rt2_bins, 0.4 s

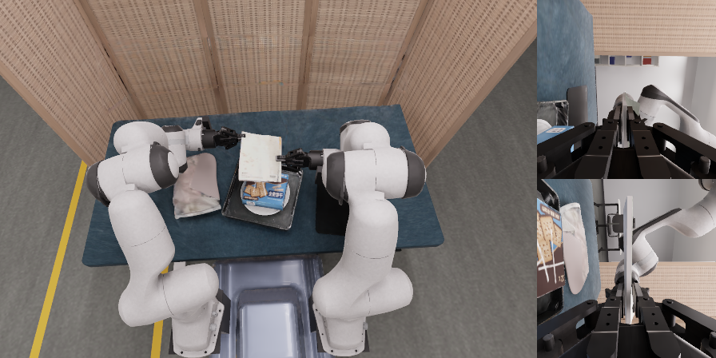R 498 -54 200, 4 100 0, 1 0 100, 11. L 603 94 198, 3 -100 0, 0 0 100, 6. Camera -126 -23 1209, 47 1 -88, -1 -100 -2

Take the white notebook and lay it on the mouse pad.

0 128 128 128 127 128 127 255 128 128 128 128 128 128 255
